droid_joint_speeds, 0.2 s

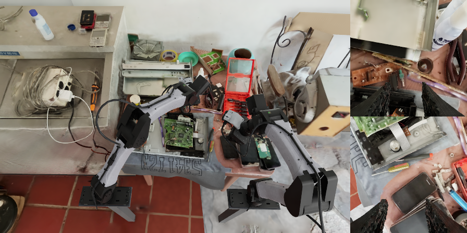R joints 10 69 56 -60 -18 -46, 231 -214 152, 22 35 -91, 85 -52 0, 48. L joints -45 133 118 -48 -26 -51, 448 -32 109, 60 2 -80, 18 -98 11, 41. Camera -192 24 964, 53 0 -85, 2 -100 1

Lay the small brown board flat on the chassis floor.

[0.00, 0.00, 0.00, 0.00, 0.00, 0.00, 0.48, 0.12, 0.64, 0.71, -0.28, 0.07, -0.13, 0.60]
